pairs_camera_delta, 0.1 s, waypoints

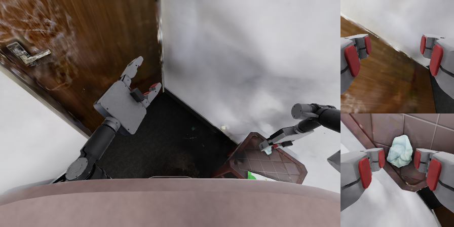R 580 197 961, 0 48 88, -99 13 -7, 69. L -89 -160 649, 30 -71 64, 49 69 53, 106. Base. Camera 956, 0 -48 -88

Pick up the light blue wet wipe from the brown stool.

R: position x=-1 y=+0 z=+1 rotation rx=+0.0 ry=-0.2 rz=-0.5 grip=-1 | L: position x=+0 y=+0 z=+1 rotation rx=-0.2 ry=+0.5 rz=+0.3 | base forward=+0 left=+0 turn_left=+0.0
